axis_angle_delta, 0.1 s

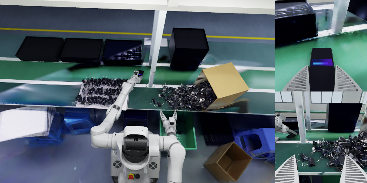R 332 -266 169, 93 -1 -38, -1 -100 2, 119. L 796 1 29, 74 -21 -64, -27 -96 1, 63. Camera -164 -5 1422, 48 1 -88, 4 -100 1

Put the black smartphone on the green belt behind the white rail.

left position: 0.4 -0.1 -0.4; rotation: 0.78 -0.57 -0.26 0.4; gripper: 2.2
